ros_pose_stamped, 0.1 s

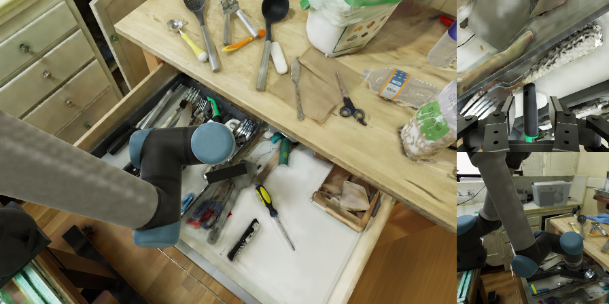R 514 -197 -99, 37 26 -89, -79 59 -16, 34. Camera 232 -451 612, 35 29 -89, 64 -76 1
pose: {position: {x: 0.5135, y: -0.1974, z: -0.0985}, orientation: {x: -0.453, y: 0.861, z: 0.030, w: 0.231}}
gripper: {position: 0.0341}

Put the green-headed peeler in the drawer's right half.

pose: {position: {x: 0.5243, y: -0.1848, z: -0.1111}, orientation: {x: -0.451, y: 0.862, z: 0.029, w: 0.230}}
gripper: {position: 0.0338}
